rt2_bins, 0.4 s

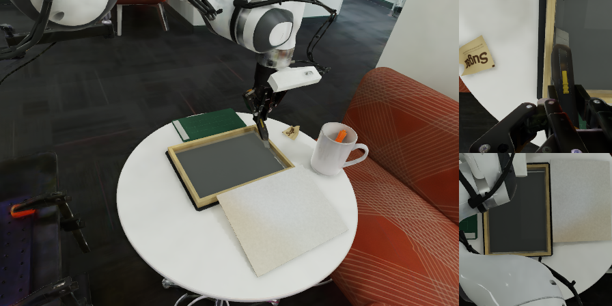R 734 167 82, -1 0 -100, -100 -8 1, 25. Camera 326 -390 551, 37 64 -67, 90 -43 9

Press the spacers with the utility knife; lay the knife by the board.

0 128 123 138 128 128 105 254
